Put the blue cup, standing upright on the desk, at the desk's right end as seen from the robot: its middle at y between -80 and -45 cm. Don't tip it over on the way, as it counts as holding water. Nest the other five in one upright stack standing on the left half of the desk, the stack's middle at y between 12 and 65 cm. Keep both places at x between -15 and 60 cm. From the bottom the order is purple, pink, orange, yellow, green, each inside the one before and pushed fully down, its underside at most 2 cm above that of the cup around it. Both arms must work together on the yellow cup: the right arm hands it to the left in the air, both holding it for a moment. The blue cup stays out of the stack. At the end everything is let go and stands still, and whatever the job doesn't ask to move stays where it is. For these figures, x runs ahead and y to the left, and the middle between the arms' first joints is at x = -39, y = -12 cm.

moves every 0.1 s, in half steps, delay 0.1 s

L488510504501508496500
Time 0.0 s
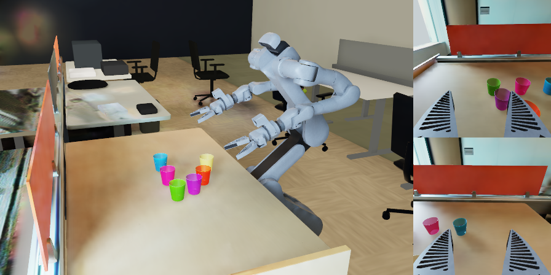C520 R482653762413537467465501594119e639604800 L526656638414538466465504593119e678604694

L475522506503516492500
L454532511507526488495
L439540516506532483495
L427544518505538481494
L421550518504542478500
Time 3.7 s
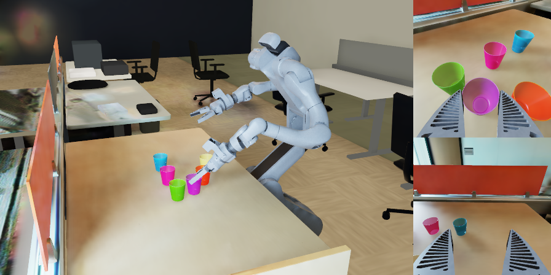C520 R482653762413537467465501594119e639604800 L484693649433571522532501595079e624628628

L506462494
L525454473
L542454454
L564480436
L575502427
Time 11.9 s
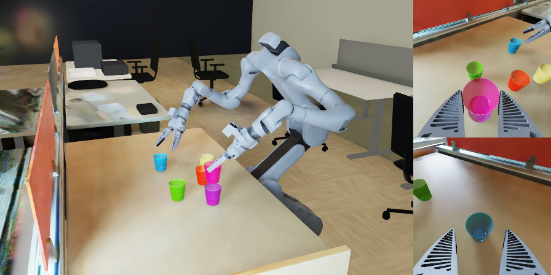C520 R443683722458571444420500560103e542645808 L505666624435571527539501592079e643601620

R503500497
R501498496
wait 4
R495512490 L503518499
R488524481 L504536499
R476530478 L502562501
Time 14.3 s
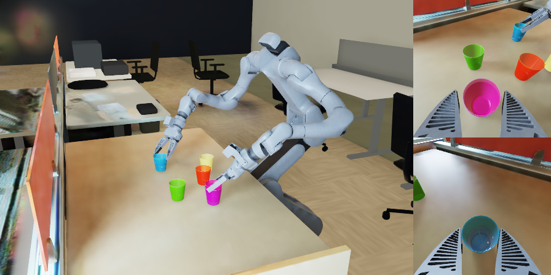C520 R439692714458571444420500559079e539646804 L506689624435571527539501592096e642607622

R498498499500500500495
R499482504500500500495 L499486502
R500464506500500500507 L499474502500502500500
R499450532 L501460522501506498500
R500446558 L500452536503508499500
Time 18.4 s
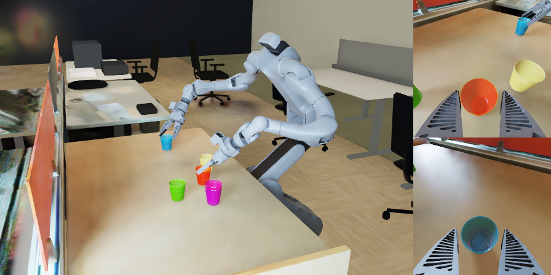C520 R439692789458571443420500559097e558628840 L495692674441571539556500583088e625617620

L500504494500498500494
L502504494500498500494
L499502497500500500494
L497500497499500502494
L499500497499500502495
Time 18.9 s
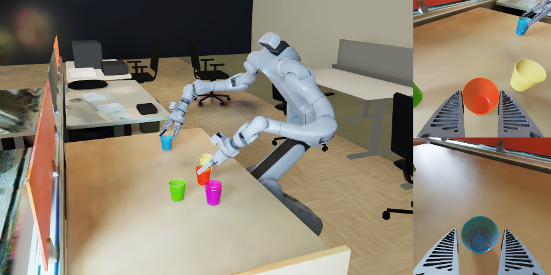C520 R439692789458571443420500559097e558628840 L495693673441571539555500583079e625617620

L500500500500500500495
L500500500500500500507
L500500500
hold
hold
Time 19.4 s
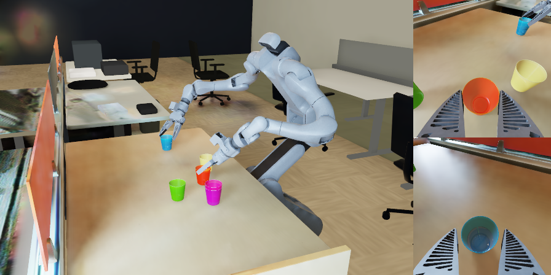C520 R439692789458571443420500559097e558627840 L494693673441571539555501583078e625617620

R501478498497498501500 L501486498
R503456497497494503500 L501470496
R521430478495488502500 L506450496
R538418459492482504500 L509438488
R568442435492480504500 L513436475
R588468415492480504500 L517438464
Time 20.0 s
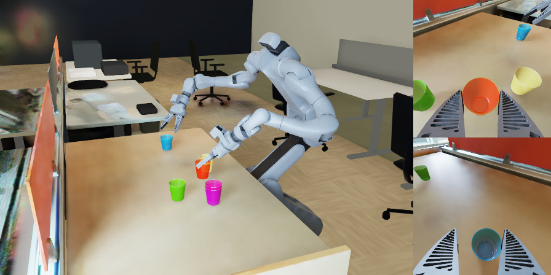C520 R445677782462567436414500550097e561625842 L494679668440570538555501584078e627613618

R601490405490478503500 L521446452
R598502406490478503500 L524452447
R598510406490480503500 L526464439
R597512410490480503500 L525468437
R597512410490478503500 L525478430
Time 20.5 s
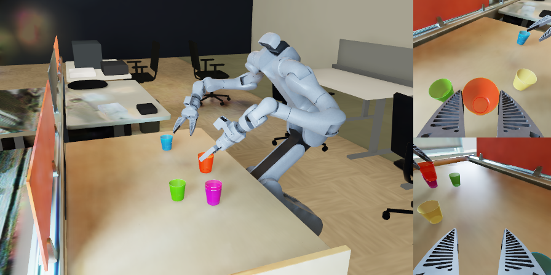C520 R470678759474561425406501533097e574627841 L499666652440570539555501583078e633604616

R593510408490480505500 L524484423
R593510408490480505500 L524490423
R594510411489480502500 L524494422
R582508421491482501500 L521498429
R570508430493484502500 L519500437
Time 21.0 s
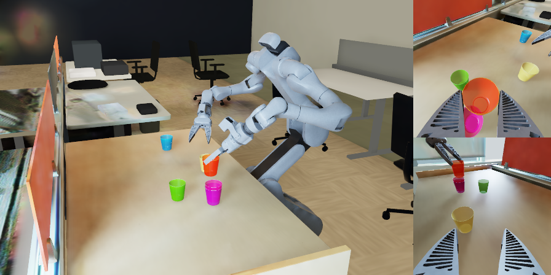C520 R492681738486554417402501517097e582628839 L504662634441571539555501583078e638598617

R551504446493488502500 L513500452
R535500462495492502500 L509500465
R514498479 L504500482
R503496492 L502500494
R499496497
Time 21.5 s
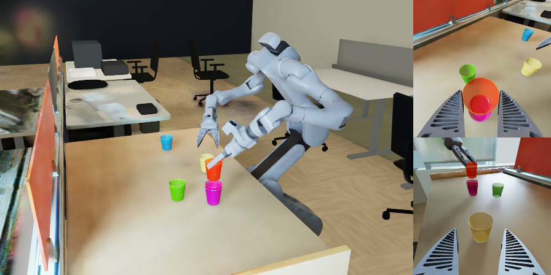C520 R502683728492551414400501510097e584629838 L507662625441571539555500583078e638596616

R499496497
R499496497
R499496497
R501496498
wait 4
R499518485 L499518502
R496538471 L499538502
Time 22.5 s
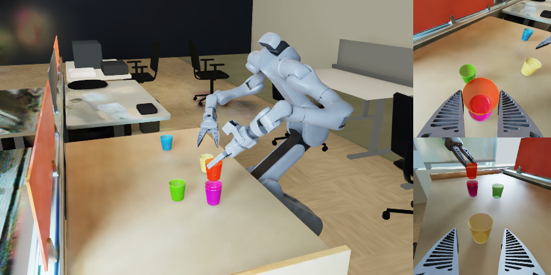C520 R502683727492551414400501509097e584630837 L507663625441571539556501583078e638597616

R490558456 L500562500
R486570446 L499578497
R482564449 L499572497
R480556455 L497556497
R484538467 L494540498
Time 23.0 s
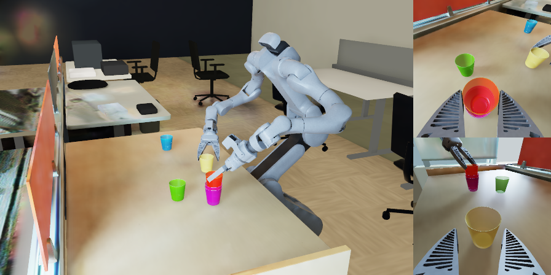C520 R502699715493551414400501509097e580636831 L507680625442571539556500583078e637601617

R487522478 L494528498
R493512489499500502495 L497514497
R495508496500500500495 L497508497
R498506499500500500494 L498506499500500500520
R500504500500500500494 L498502499500500500520
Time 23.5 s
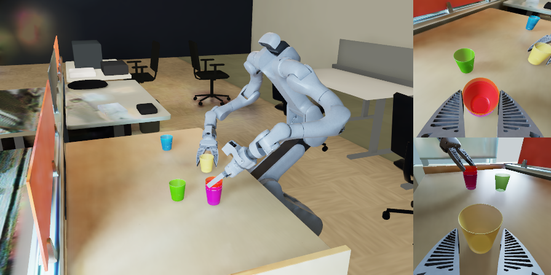C520 R500703711492550414400500509091e577640827 L507685625441571539556500583086e636603617

R500504500500500500494 L498500499500498500511
R499504502501500498494
R499504502501500498494
R502504501501500498494
R502502501500500500494
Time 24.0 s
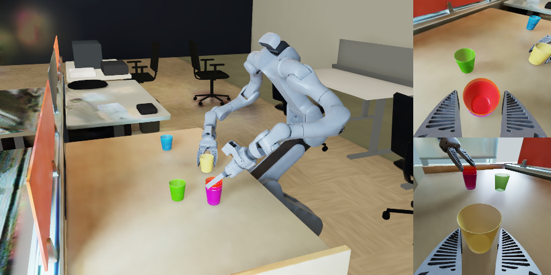C520 R500704711492550414400500509079e577640827 L507685625441571539555500583097e636603617

R502502501500500500494
R502500501500500500494
R500500500500500500494
R500500500500500500494
R500500500500500500494
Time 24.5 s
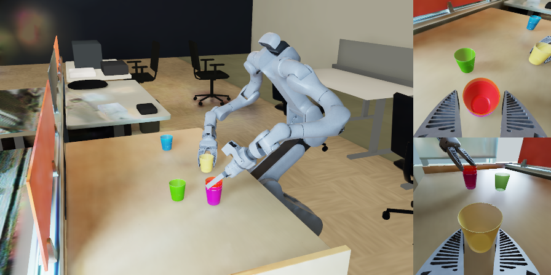C520 R500704711492550414400500509070e577640827 L507686625441571539555500583097e636603617

R500500500500500500495
R501482498500496500507 L499478504500506500500
R500464494500492500500 L498456510500512500500
R495440479500488500500 L496432535500520500500
R496428464500486500500 L494420557500526500500
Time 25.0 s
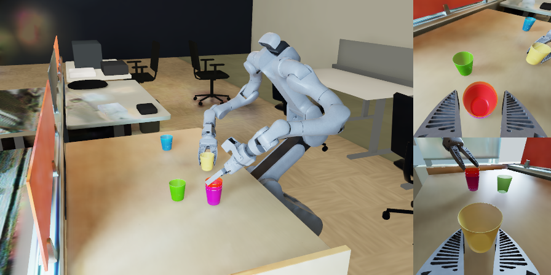C520 R501698709497551414400501504069e573640827 L507678628444571543561500579097e634599615

R493424442499484502500 L491422584499530502500
R495428426499482502500 L489428600497532501500
R490430417499480504500 L491438614500534500500e456450475
R485434412499480504500 L491442614500534500500e447448476
R483440417499484504500 L488446598497530503500
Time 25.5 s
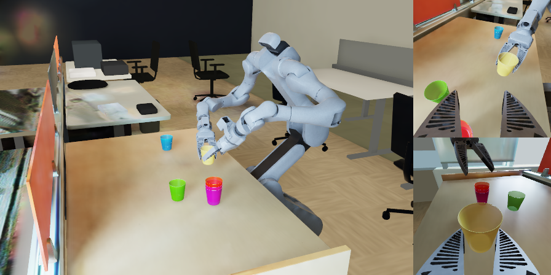C520 R503684693510551414401502489069e558643822 L505663652457571557579499561097e627591611

R480448425499486504500 L484446586497526503500
R484464445499490502500 L488460564497518503500
R483472460499494502500 L483462536496512505500e470510494
R490486480 L492480521499508502500e484524496
R492492493 L488482504
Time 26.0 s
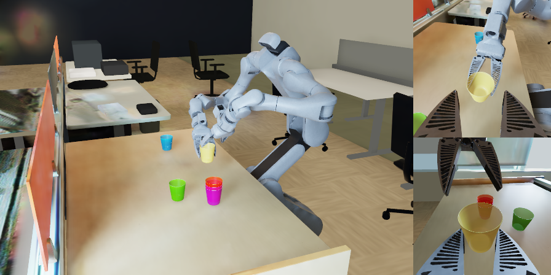C520 R501675679519550416402501479069e543645810 L504655670468571563589499546097e617585608

L496494499
hold
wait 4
L493512508
L488522517
L481526523
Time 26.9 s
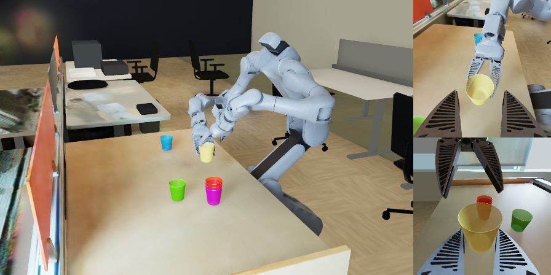C520 R500674678519550416402500479069e542645810 L503656671468571563589500545097e615587607

L478528526e478542501
L480524525e480542503
L484518526
L488512515500498500495
L493504508500498500495
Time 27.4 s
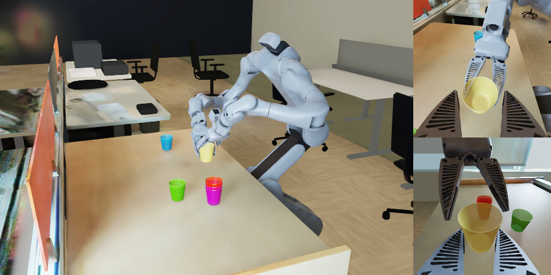C520 R500674678519550416402500479069e542645810 L499663677468571563589500545096e611594608

L497502503500500500494
L500502500500500500494
L498500499500500500494
L500500500500500500494
L500502500500500500494
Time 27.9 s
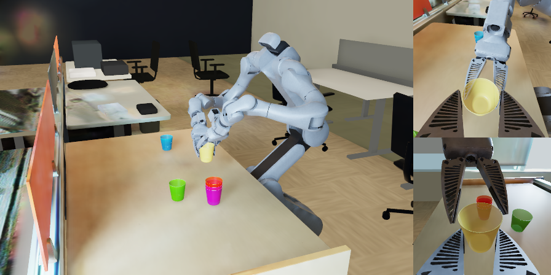C520 R500674678519550416402500479069e542645810 L499663678468571563589500546084e610595608

L501502498500500500494
L500500500500500500494
L500500500500500500494
L500500500500500500495
L500500500500500500495
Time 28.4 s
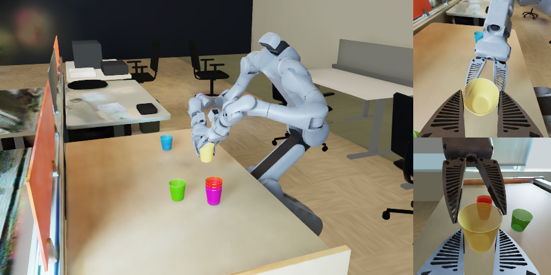C520 R500674678519550416402500479069e542645810 L499663678468571563589500546078e610595608

L500500500500500500507
hold
hold
hold
R500500500500500500525
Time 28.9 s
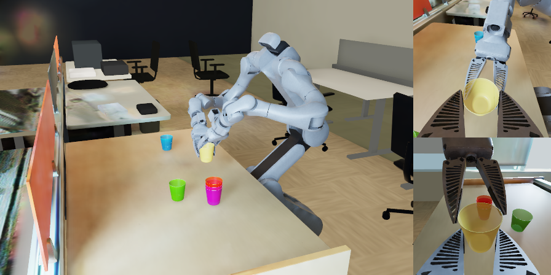C520 R500674678519550416402500479069e542645810 L499663678468571563589500546078e610595608

R500500500500500500525
R500500500500500500514
hold
R496490518500504500500 L503498480500494500500
R491480535500508500500 L506496460500490500500
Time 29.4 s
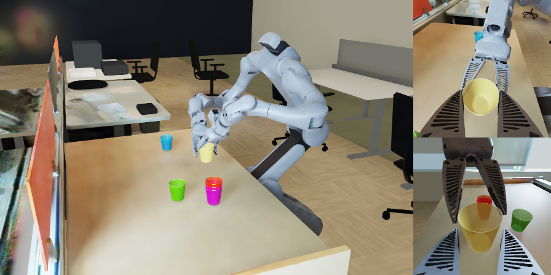C520 R500674679518550416402500479092e543645811 L498663677467571562589501546078e611595608

R490474558500514500500 L519502437501486498500
R487472576501518498500 L523502419501482496500
R492480582501518498500 L532510405502478494500e564506517
R491488578501518498500 L534510400504474495500e565518519
R498496559501514496500 L534512395504472495500
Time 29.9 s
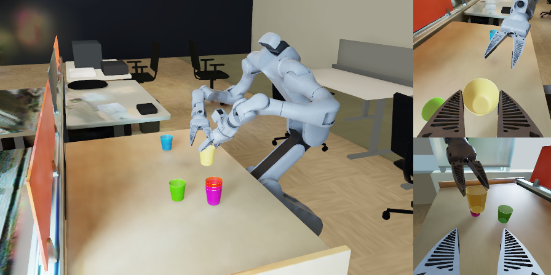C520 R493666696505550414400499494092e551642821 L500658655455571555580504560078e623591610

R501500543501510496500 L534512393504474495500
R501500522 L528510404504476495500
R504502506 L522506415503478497500
L517502436501484496500e521484506
L514504454501488498500e515476501
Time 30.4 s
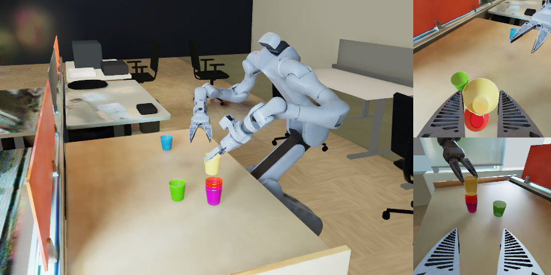C520 R493666703500551414400500500092e557640826 L505658629446571545566502576078e634594614

L509504480
L506506500
L501500504
L499498504
L499498504
L499498504
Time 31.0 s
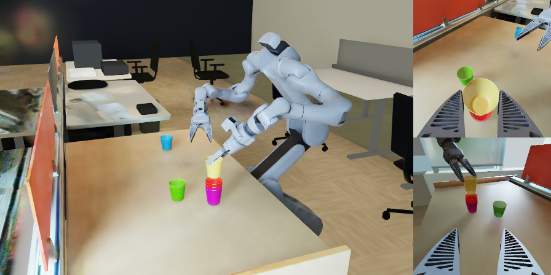C520 R493666703500551414400501500092e557640826 L507659625445571543563501578078e635591614

hold
hold
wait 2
L501518498
L499538497
L499562496
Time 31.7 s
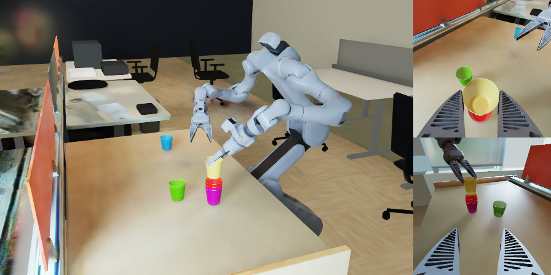C520 R493666703500550414400501500092e557640826 L507661626445571544563501578078e635592614

L500576494
L500570494e488506498
L498558493e487502495
L501542498
L499528497
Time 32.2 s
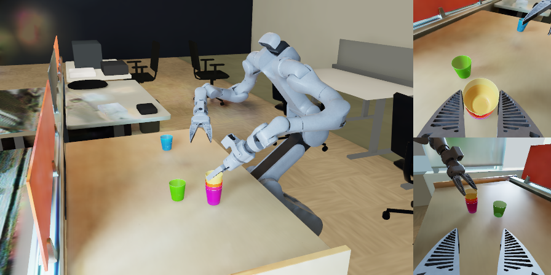C520 R493666703500550414400501500092e557640826 L507678625445571544563501578078e633594614

L498516495
L498510495
L498506495500500500521
L499502496500500500521
L499500496498500499511
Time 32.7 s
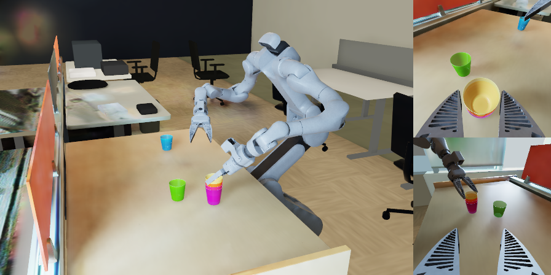C520 R493666703500550414400501500092e557640826 L507682625445571544562500578096e632595614

hold
hold
hold
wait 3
L497476501500494500500
L496454501500490500500
